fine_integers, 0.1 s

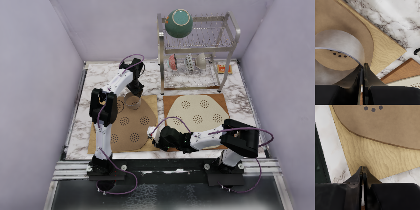R 118 51 31, 19 75 -64, 97 -25 0, 0. L 414 151 87, 21 5 -98, 63 -77 10, 4. Camera -165 40 972, 50 0 -87, -1 -100 0
11757,5103,3076,-19354,-14986,-9151,0,41407,15114,8706,29111,10546,3295,427

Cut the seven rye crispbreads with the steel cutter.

11080,3331,768,-20007,-15413,-8275,0,41287,14430,6779,29322,11011,3234,0
